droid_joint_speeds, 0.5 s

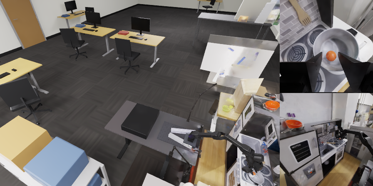R joints -14 139 131 -43 9 23, 592 -178 62, 55 -30 -78, -61 -78 -13, 43. Camera -56 -1198 1508, -35 69 -64, 89 46 0

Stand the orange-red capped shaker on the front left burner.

[0.00, 0.02, 0.02, -0.01, -0.01, 0.00, 1.00]
